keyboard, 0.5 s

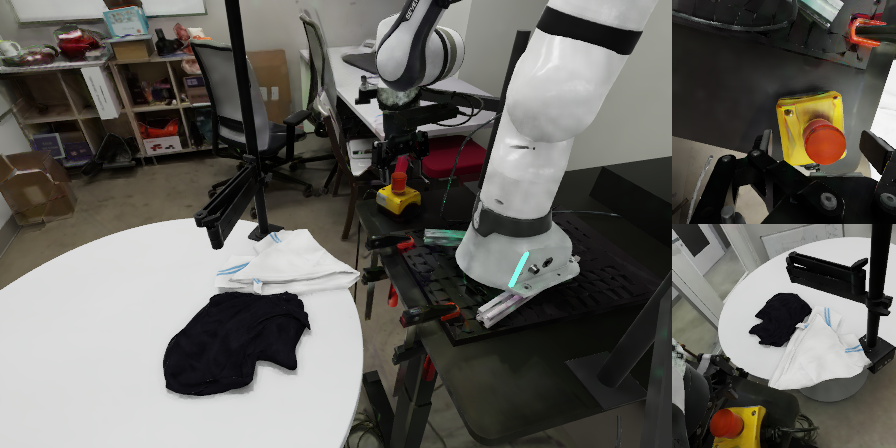R 154 431 758, 11 98 -19, -89 1 -46, 83. Camera 659, 0 59 80, 100 0 0

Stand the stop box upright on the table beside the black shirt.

-
